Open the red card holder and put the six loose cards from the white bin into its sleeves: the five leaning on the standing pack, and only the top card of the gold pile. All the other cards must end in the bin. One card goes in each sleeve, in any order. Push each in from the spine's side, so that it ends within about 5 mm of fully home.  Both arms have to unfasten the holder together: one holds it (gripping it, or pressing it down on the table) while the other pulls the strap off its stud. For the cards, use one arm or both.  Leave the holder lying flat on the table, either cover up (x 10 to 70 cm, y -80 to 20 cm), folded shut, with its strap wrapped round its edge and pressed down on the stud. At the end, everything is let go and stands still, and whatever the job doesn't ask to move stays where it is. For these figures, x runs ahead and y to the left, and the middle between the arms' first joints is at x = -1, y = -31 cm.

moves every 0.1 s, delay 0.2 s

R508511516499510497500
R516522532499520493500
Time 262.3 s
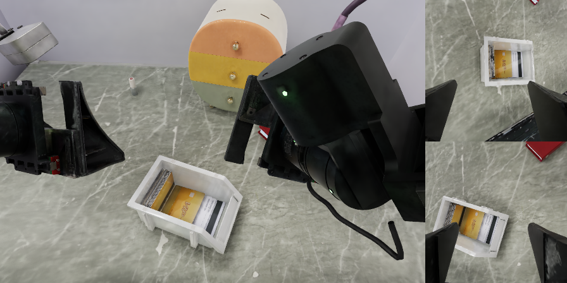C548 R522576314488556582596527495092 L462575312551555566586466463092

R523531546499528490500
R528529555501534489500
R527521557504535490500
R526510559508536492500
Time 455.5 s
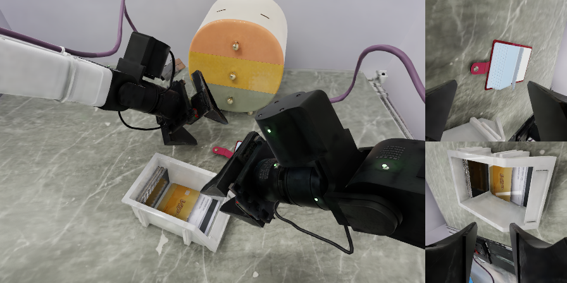C548 R502598306450571550569567472044 L501609356568563539569427498091

R457490532508510504500 L500443532518499491500
R457491532508509504500 L503449524516500492500
R458493534508510505500 L506452521516501492500
R459494535508510505500 L506452521516501492500
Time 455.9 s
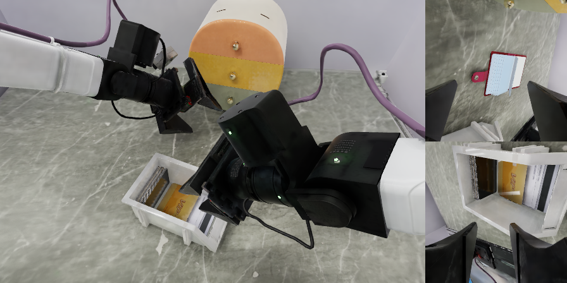C548 R492601308451572549570566473044 L499605360568560542568426497091

R466492532508510506500 L506452521516501492500
R475495528508509505500 L505454520515500493500
R484496526508509505500 L504460517514500494500
R488500526508509505500 L502469512511500495500
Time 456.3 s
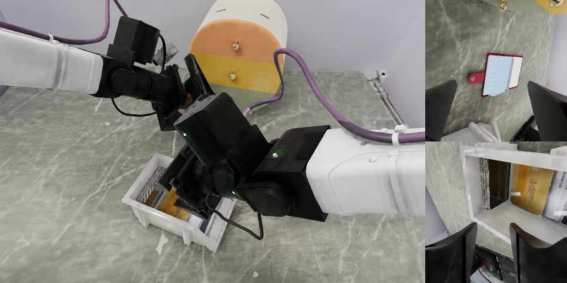C548 R483604311451572550570566472044 L500602363570557544565425494091

R489505525507509505500 L502479507507500497500
R491507523507509504500 L501491503503500498500
R493508521506509504500
R496509519506508503500 L500505499
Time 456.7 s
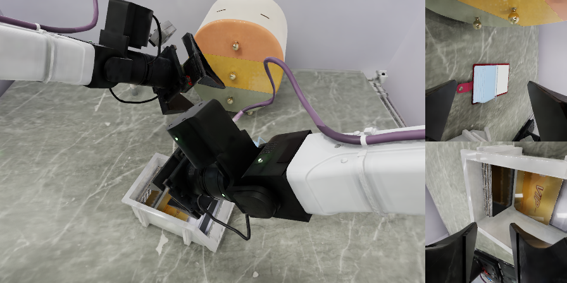C548 R481607313450570551568568473044 L501593366572549549562423486091

R498506517505508502500 L499506499
R498505517505508502500 L499506498
R498504517505508502500 L499506498
R498507517505508502500 L499505499
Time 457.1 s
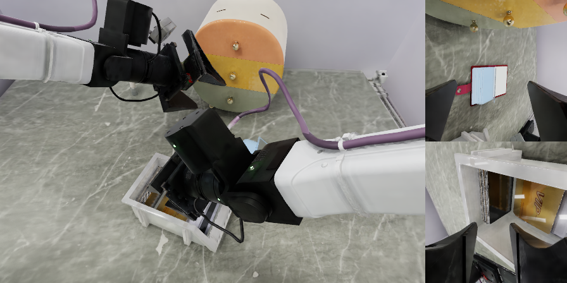C548 R480609314450570552568569473044 L501592366573548549561422485091

R499509516505508502500 L499505499
R500508516505508501500 L499505499
R500504516505508502500 L500505498
R500500516505508502500 L500505498
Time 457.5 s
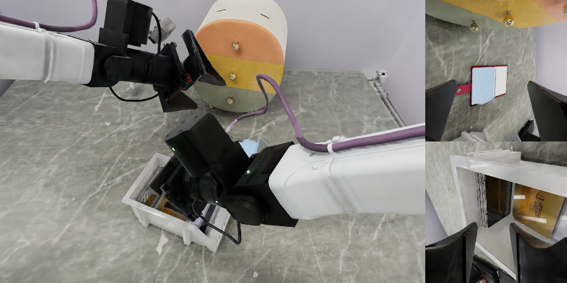C548 R479612315450569552567569473044 L501592366572548549561422485091

R500499516505508502500 L500505498
R501499515505508501500 L500505499
R501500515505508501500 L500505498
R501500515504508501500 L500505499
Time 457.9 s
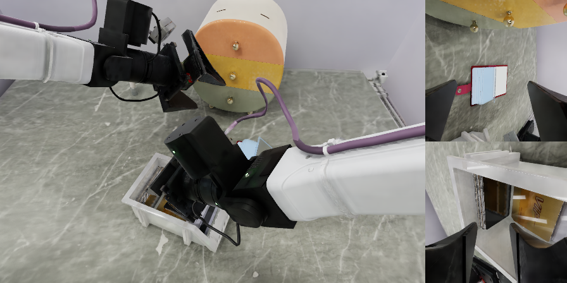C548 R479612315449569552567570473044 L501592366572548549561422485091

R501500513504507501500 L500505499
R502500510503506500500 L500505499
R502498507502504500500 L500505499
R501499504 L500505499
